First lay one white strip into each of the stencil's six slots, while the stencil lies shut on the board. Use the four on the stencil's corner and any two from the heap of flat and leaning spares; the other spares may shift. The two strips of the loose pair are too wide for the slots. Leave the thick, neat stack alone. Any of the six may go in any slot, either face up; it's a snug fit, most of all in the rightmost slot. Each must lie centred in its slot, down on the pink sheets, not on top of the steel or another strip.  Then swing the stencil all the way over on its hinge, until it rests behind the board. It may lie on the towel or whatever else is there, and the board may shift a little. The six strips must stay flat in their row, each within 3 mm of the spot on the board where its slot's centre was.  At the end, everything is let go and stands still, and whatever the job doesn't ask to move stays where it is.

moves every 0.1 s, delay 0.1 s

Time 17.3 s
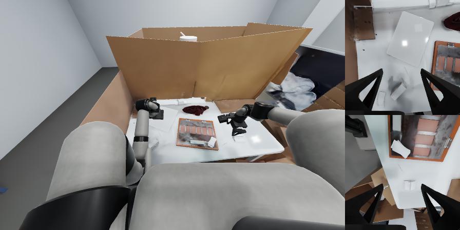C547 R592631339499600500505500600089e621547261 L467632369500588548600500500089e464605274

B519504498
B519503498
B519503499
B519503499
B519504499
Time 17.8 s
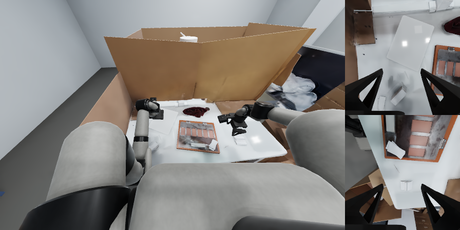C546 R592629341499600500505500600089e621545263 L467630371500588548600500500089e464603275

B519504499
B518504499
B518504499
B518503499
B519503498
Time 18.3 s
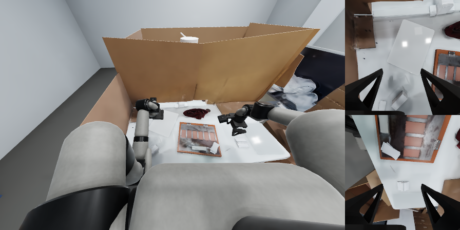C546 R595627342499600500506500600089e623543264 L470628373500588548600500499089e466601277

B519503498
B519503499
B519504499
B519504499
B519504499
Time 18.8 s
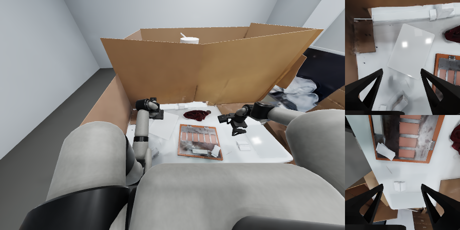C547 R592630341499600500505500600089e620546264 L466631372500588548600500500089e464604276

B519504499
B519503499
B519503498
B519503498
B518504499
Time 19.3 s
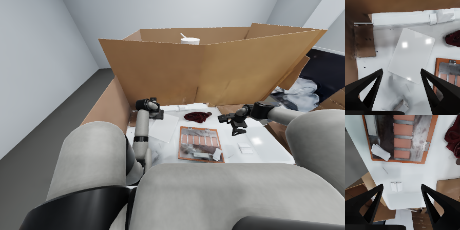C546 R593630341499600500505500600089e621546264 L468631372500588548600500500089e465604276

B518504499
B518504499
B519503499
B519503498
B519503498
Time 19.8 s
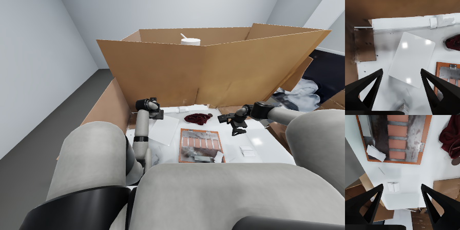C546 R593629341499600500505500600089e621545263 L468630372500588548600500500089e465603276

B519504499
B514503499
B509502500
hold
hold
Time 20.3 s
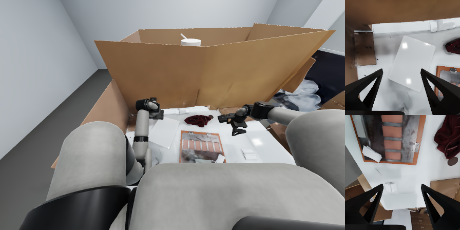C547 R596633341499600500504500600089e625549263 L471634370499588548600500501089e469607274

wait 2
R498503495500503500500
R497506489500505500500
R492513478499508501500
R491520469498511501500
R494516476498508500500
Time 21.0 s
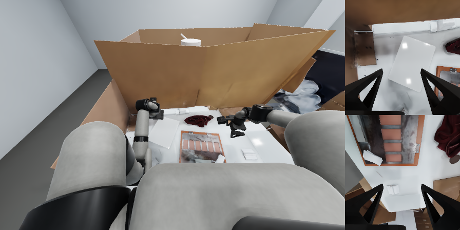C547 R594636337499600502513499599089e626549262 L471634370499588548600500501089e469607274

R494515477499507500500
R493516475500510500500
R490520467499512501500
R493515475498508501500e499497500
R494513477498507500500e498497501
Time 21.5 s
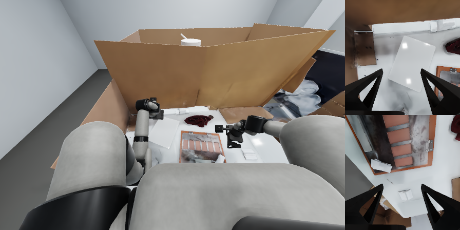C547 R590645323498600500529500596089e626551260 L471634370499588548600500501089e469607274

R496511483501510499500
R493515478502512499500
R490513478499507501500
R490515476498507501500
R491516476500510501500
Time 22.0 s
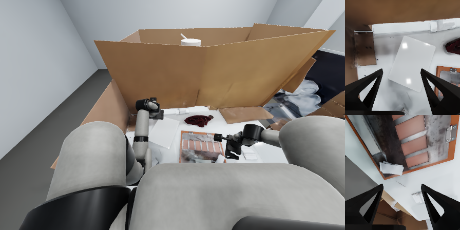C547 R588653312500600501545499589089e626553259 L471634370499588548600500501089e469607274

R488519472499511501500e498507499
R492514477498507501500e498503501
R497511494500505500500
R500511505503504499500
R495516493499504501500
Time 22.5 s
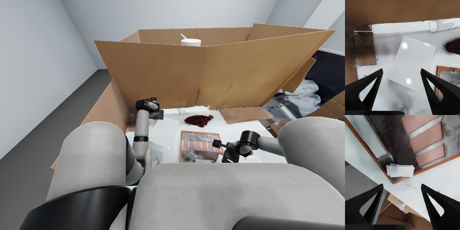C547 R585659305500600502555499583089e625556258 L471634370499588548600500501089e469607274

R494514489498504502500
R497508495
R498506500e497501505
R499506504e497501507
R499505506
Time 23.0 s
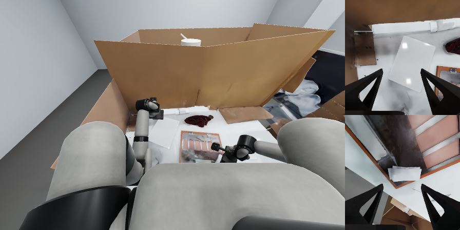C547 R584666301499600498559502581089e624561258 L471634370499588548600500501089e469607274

R498503510
R499504506
R499504505
R499502504
R499500503
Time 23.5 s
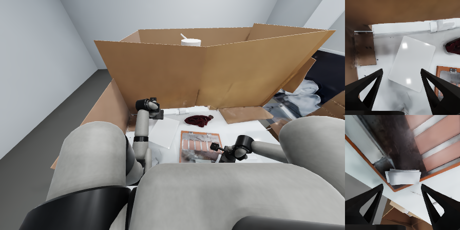C547 R584668303499600500559501581089e623563259 L471634370499588548600500501089e469607274

hold
R500500502
hold
hold
hold
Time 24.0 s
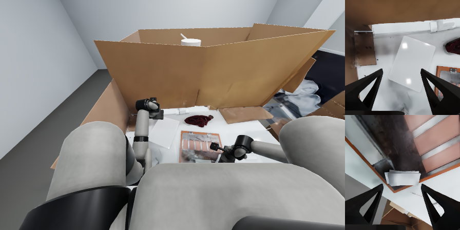C547 R584668304499600500559501581089e623563259 L471634370499588548600500501089e469607274

hold
R500502502
R499504503501500499500
R499505503
R499504502
R501505501
R501503500
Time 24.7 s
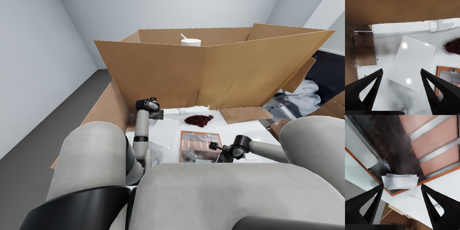C547 R583670306499600502559499581089e622565260 L471634370499588548600500501089e469607274

R500501498
R500500497
R500500497
R500500498
R500500497
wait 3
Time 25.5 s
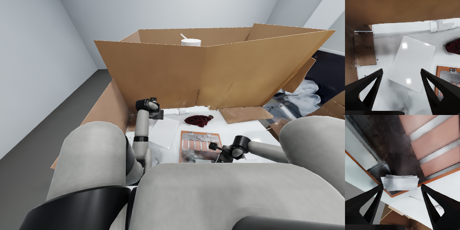C547 R583671306499600501559499581089e622566260 L471634370499588548600500501089e469607274

hold
hold
R501500500
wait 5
R500500500
hold
hold
hold
hold
R500500500500500500480
R500500500500500500480
R500499500500500500491
hold
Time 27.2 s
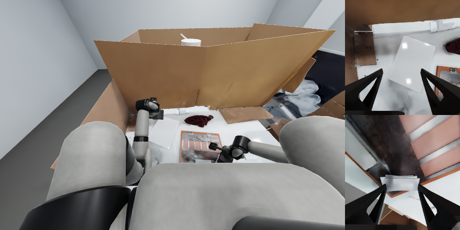C547 R583671306499600502559499581073e622566260 L471634370499588548600500501089e469607274

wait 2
R499499500500500500506
hold
R499492500
R498486500
R485484508500496499500
R479485517500492496500
R477490516500494499500
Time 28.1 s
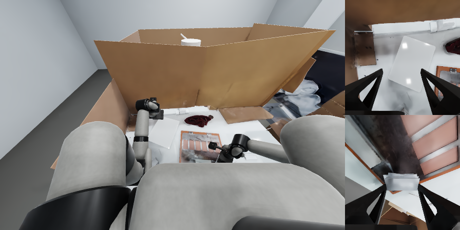C547 R582667306503600500556499583073e621566261 L471634370499588548600500501089e469607274

R473493517500494500500
R474495518500492497500
R469495523500491497500
R475494518501494500500
R479493519501494499500
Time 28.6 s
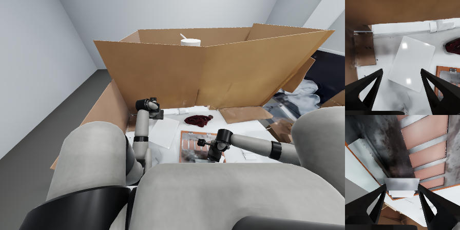C547 R567666313505600499544499590073e613572271 L471634370499588548600500501089e469607274

R477495518499492497500
R467494522499490497500
R474492519501493499500
R478493519501494498500
R478496517500493496500
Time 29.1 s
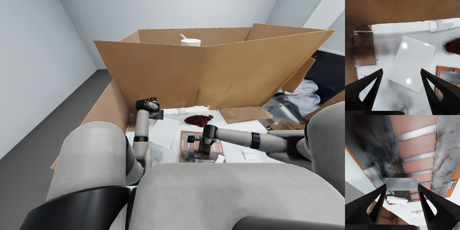C547 R555664321509600498532499595073e604573282 L471634370499588548600500501089e469607274

R469495521500491497500e468489533
R474493517501493500500e478489524
R477493520501493499500
R475496519500492497500
R469496520500491497500
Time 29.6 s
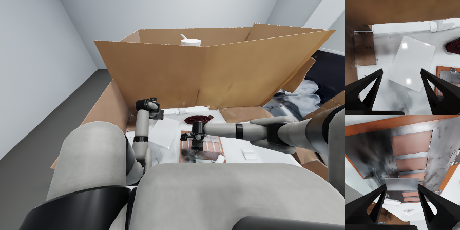C547 R546664327516599497522499598073e593570293 L471634370499588548600500501089e469607274

R471494516501493500500
R480500512501495500500
R487507508500497499500
R489508506500497499500
R487505505
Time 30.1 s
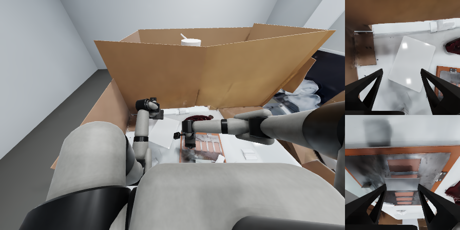C547 R536665333518598499513498599073e581570299 L471634370499588548600500501089e469607274

R488503501
R494504501e492497504
R497506500e493497503
R496505501
R494504503
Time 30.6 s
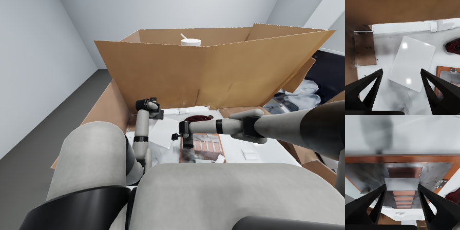C547 R533668333519598499511499599073e577570301 L471634370499588548600500501089e469607274

R495504502
R496505501
R497503501
R497500502
R498499503
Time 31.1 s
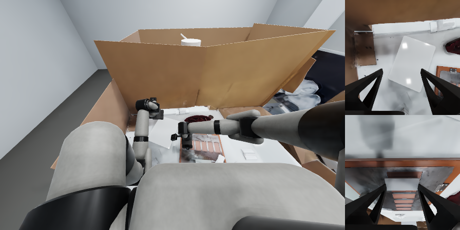C547 R531670333518598498511500599073e575571301 L471634370499588548600500501089e469607274

R498499503
R499499503
R499499502
R499499502
hold
hold
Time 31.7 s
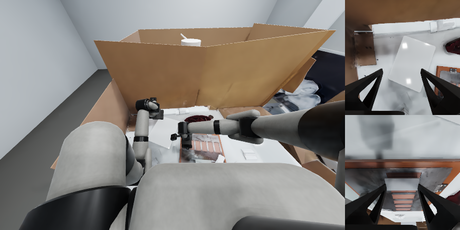C547 R531670334518598499511499599073e574571301 L471634370499588548600500501089e469607274

hold
R498500501
R496502501
R495502500
R496502499
R498501499
R499501499
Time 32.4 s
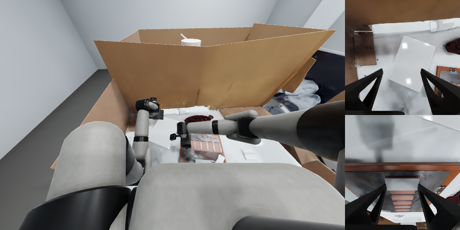C547 R530671335518598500511498599073e573572301 L471634370499588548600500501089e469607274

R499501499
R499502499
R499502499
R498501499
R498500499e495496502
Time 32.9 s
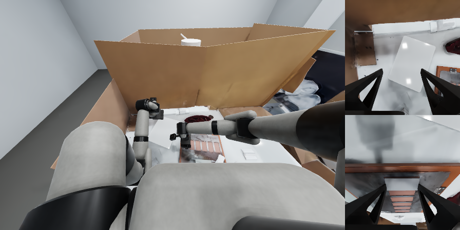C547 R530672335518598500511498599073e572572301 L471634370499588548600500501089e469607274

R497500500
R497499500
R497499499
R498499499
R498498499
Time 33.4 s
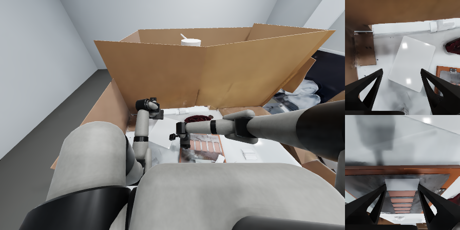C547 R529672335518598500511498599073e571572301 L471634370499588548600500501089e469607274

R499498499
R499499499
R499499499
R499498499
R499498499
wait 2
R499499500499499500517
R499499500499499500517
R500499500500500500511
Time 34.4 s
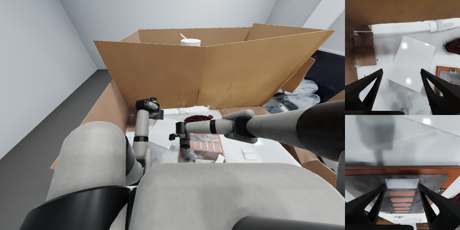C547 R528672335518598499510499599083e571572302 L471634370499588548600500501089e469607274

R503501499
R503501499
hold
R501493499
R501487499
R511484492500502501500
R526485488501505502500
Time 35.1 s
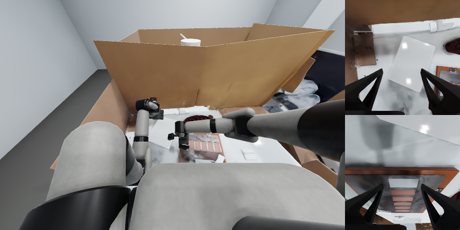C547 R526669334516599499510499600089e573571301 L471634370499588548600500501089e469607274

R538492483501507501500
R540496482501508501500
R534500478500507502500
R533499478500506502500
R534498479500506502500e533491482
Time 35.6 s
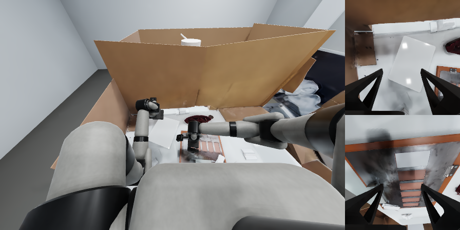C547 R541665326511599500520498598089e590569295 L471634370499588548600500501089e469607274

R532498480500506502500e530489482
R532497482501506502500
R531497479501506503500
R531498480500506503500
R532498480500507503500
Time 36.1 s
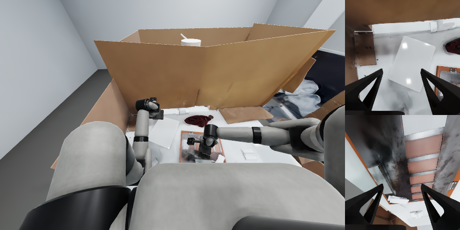C547 R556664316507600500529498596089e605565285 L471634370499588548600500501089e469607274

R531496481501507503500
R531496480501506502500
R531498480500506502500
R529498481500506503500
R528498482501505502500
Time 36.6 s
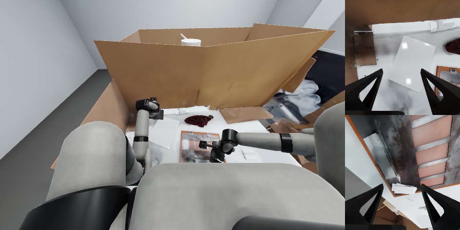C547 R570663308501600500540499592089e616557274 L471634370499588548600500501089e469607274

R520499487501504501500
R514504491
R511507496500502501500
R511508497
R511507496500501501500
